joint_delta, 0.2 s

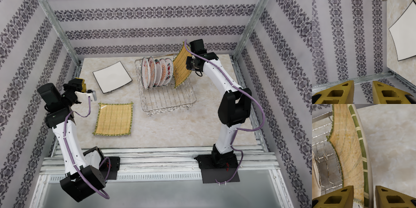R joints 14 107 99 -44 10 22, 485 -206 212, 63 -2 -77, -16 -98 -10, 21. L joints 31 49 52 -23 40 103, 297 340 316, 93 -23 -29, -28 6 -96, 17. Camera -196 -2 939, 51 1 -86, -2 -100 -2

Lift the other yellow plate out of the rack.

R500500500500501500479 L500500500500500500499
